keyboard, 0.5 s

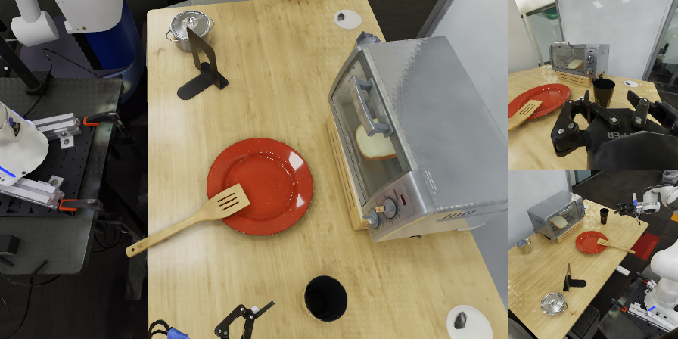R 62 599 1, 80 17 57, 58 1 -81, 88. Camera 747, 0 90 44, 100 0 0

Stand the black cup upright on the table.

esc
